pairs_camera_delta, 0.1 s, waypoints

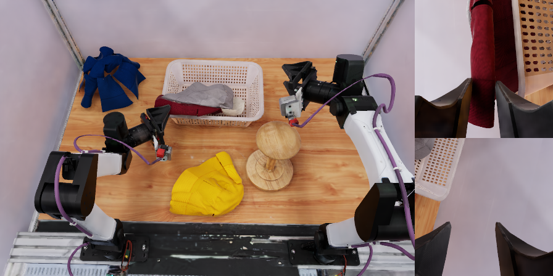R 222 -174 863, -76 -30 58, -25 -69 -68, 54. L -128 -81 972, 84 -41 36, -7 58 81, 28. Camera 951, -2 -51 -86

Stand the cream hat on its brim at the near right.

R: position x=-2 y=-1 z=+0 rotation rx=+0.2 ry=+0.4 rz=+0.1 grip=+1 | L: position x=-1 y=-8 z=-18 rotation rx=+0.8 ry=+0.2 rz=+0.0 grip=-28
